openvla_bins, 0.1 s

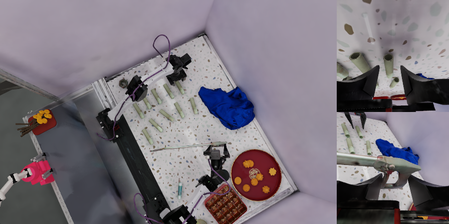R 270 175 1249, 8 -95 31, 93 -4 -37, 70. L 57 -192 1449, 1 14 99, 87 -49 6, 58. Camera 1434, 0 -16 -99

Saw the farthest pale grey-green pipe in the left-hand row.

128 128 128 128 128 128 87 127 129 130 127 127 128 167
